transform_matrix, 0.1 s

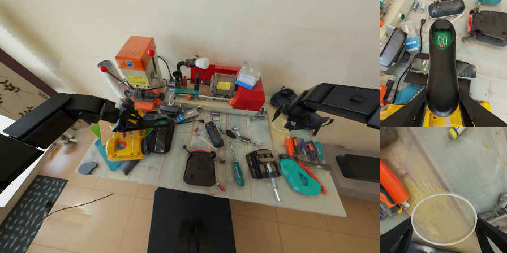R 524 -438 79, -7 3 -100, 65 76 -2, 79. L 472 226 159, 7 -69 -72, -99 -11 0, 42. Base. Camera 216 25 594, 49 -1 -87, 0 -100 1
right matrix: -0.760 0.646 -0.073 0.524 0.645 0.763 0.029 -0.438 0.074 -0.025 -0.997 0.079; gripper: 0.079
left matrix: 0.078 -0.994 0.073 0.472 -0.714 -0.107 -0.692 0.226 0.696 0.001 -0.718 0.159; gripper: 0.042
base: 0.000 0.000 0.000

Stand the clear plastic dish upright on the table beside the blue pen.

right matrix: -0.765 0.640 -0.070 0.517 0.640 0.768 0.021 -0.414 0.067 -0.029 -0.997 0.085; gripper: 0.075
left gripper: 0.031
